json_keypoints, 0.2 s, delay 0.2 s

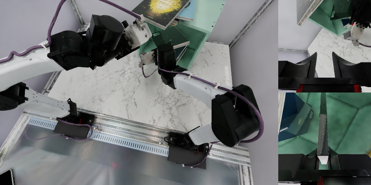R 420 -113 223, 94 15 -30, 24 31 92, 17. L 278 68 351, 89 -26 -38, -46 -60 -66, 41. Camera -93 -68 717, 41 9 -91, 21 -98 0
{"right": {"points": [306.9, -131.5, 258.3, 415.6, -118.8, 205.8, 424.4, -107.2, 239.9]}, "left": {"points": [171.2, 99.2, 397.1, 263.5, 50.0, 330.9, 291.6, 86.6, 371.1]}}

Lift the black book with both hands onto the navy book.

{"right": {"points": [309.5, -112.4, 255.9, 422.9, -114.2, 215.2, 427.9, -110.0, 234.1]}, "left": {"points": [169.5, 102.9, 426.4, 267.9, 46.2, 376.9, 292.0, 89.6, 413.5]}}
